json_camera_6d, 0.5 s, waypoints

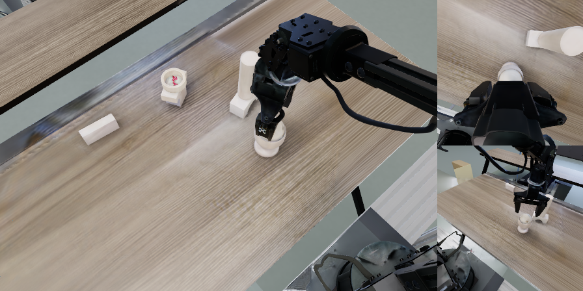R 80 -45 531, -1 45 89, 43 -80 41, 55. Camera 554, 0 -46 -89
{"arm": {"position": [0.080, -0.045, 0.531], "rotation": [-0.902, -0.389, 0.189, 0.433, -0.802, 0.412], "gripper": 0.055}}

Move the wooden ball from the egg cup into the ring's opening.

{"arm": {"position": [0.082, -0.033, 0.558], "rotation": [-0.901, -0.386, 0.197, 0.433, -0.798, 0.419], "gripper": 0.056}}
